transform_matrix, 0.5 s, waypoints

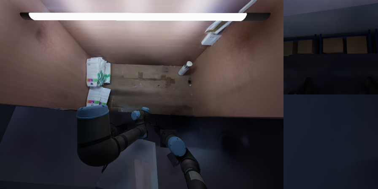R -299 47 237, 68 -11 -72, -18 -98 -2, 87. L -18 -8 25, -93 17 -32, -18 -98 0, 87. Camera 214 -48 895, 25 3 -97, 4 -100 -2
right matrix: 0.709 -0.182 0.681 -0.299 -0.147 -0.983 -0.110 0.047 0.690 -0.022 -0.724 0.237; gripper: 0.087
left matrix: 0.314 -0.182 -0.932 -0.018 -0.058 -0.983 0.172 -0.008 -0.948 0.000 -0.319 0.025; gripper: 0.087

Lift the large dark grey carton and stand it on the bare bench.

right matrix: 0.735 -0.090 0.672 -0.262 -0.072 -0.996 -0.055 0.033 0.675 -0.008 -0.738 0.278
left matrix: 0.295 -0.088 -0.952 0.018 -0.028 -0.996 0.083 0.006 -0.955 0.002 -0.296 0.061
